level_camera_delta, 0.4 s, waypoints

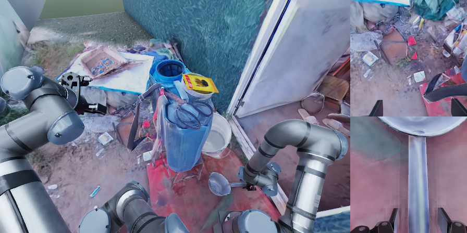R 532 1189 346, -29 96 -3, -9 0 100, 54. L -332 491 426, 3 88 48, 100 -2 -3, 88. Camera 1398, 2 77 64, 100 -2 0

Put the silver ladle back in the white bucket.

R500501501500500500446
